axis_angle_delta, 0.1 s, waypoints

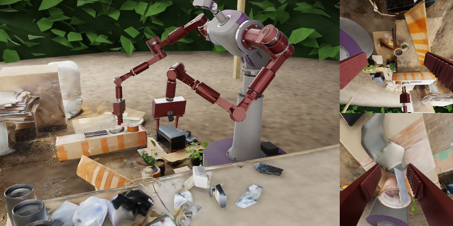R 585 -514 182, 3 13 -99, -44 -89 -13, 40. L 479 196 413, 1 -25 -97, 100 1 1, 91. Camera 997 1680 1058, -32 -88 -34, -94 34 0

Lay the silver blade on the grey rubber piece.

right position: -1.8 -0.4 0.2; rotation: 0.60 0.17 0.78 11.7; gripper: 4.0
left position: 0.0 0.0 0.0; rotation: -0.04 0.72 -0.70 0.2; gripper: 9.2
